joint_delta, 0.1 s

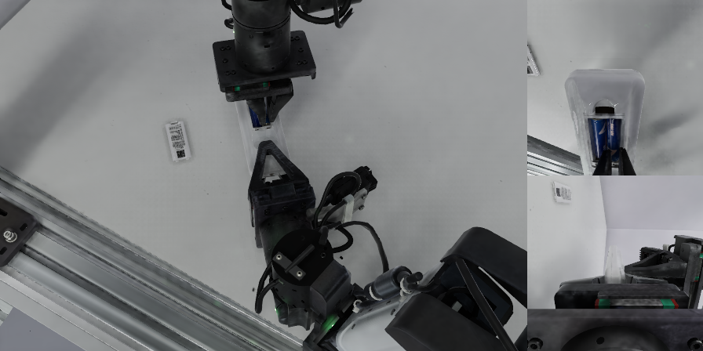R joints 77 133 55 75 37 91, 213 82 88, 76 64 -5, 3 4 100, 22. L joints -45 115 97 -71 9 -85, 255 110 109, -11 -10 -99, 63 -77 1, 5. Camera -101 -81 703, 42 23 -88, 49 -87 1

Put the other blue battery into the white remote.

R500502502517500498478 L499511503497490498501
